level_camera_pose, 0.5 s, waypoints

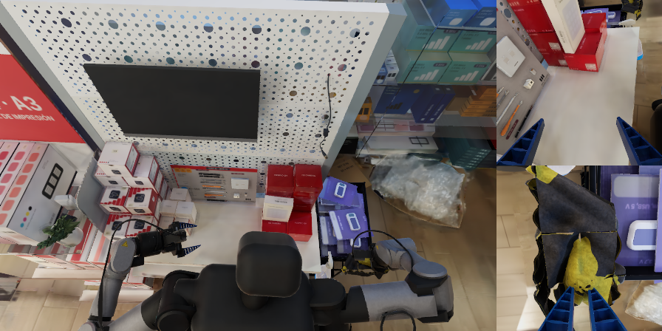R 567 1270 287, 9 99 6, 7 -6 100, 14. L -215 1088 344, 81 49 33, 25 22 -94, 76. Camera 1336, 0 85 53, 100 0 0
R642817322509599506507494600014 L446772336581549533525522406076

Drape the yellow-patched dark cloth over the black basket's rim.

R643820321509599505507494600000 L446772336581549533525522406077
